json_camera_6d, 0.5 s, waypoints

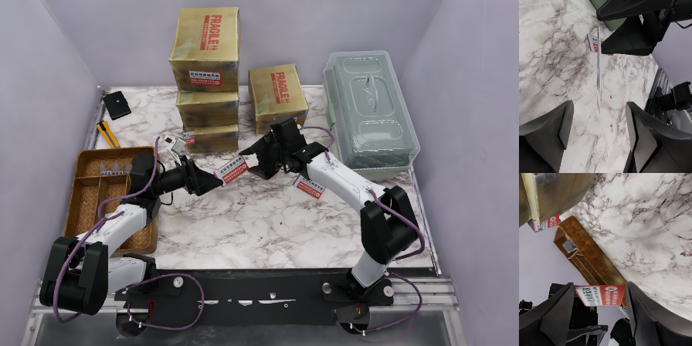R -31 -40 948, -56 -7 82, 45 81 37, 52. L -132 14 918, 87 -33 36, 43 18 -89, 54. Camera 982, 1 -46 -89
{"right": {"position": [-0.031, -0.040, 0.948], "rotation": [0.692, -0.582, 0.427, 0.452, 0.810, 0.373], "gripper": 0.052}, "left": {"position": [-0.132, 0.014, 0.918], "rotation": [-0.230, -0.927, -0.296, 0.428, 0.177, -0.886], "gripper": 0.054}}

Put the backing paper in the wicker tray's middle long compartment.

{"right": {"position": [-0.031, -0.040, 0.948], "rotation": [0.692, -0.582, 0.427, 0.452, 0.810, 0.373], "gripper": 0.046}, "left": {"position": [-0.132, 0.012, 0.917], "rotation": [-0.233, -0.925, -0.299, 0.429, 0.178, -0.886], "gripper": 0.050}}
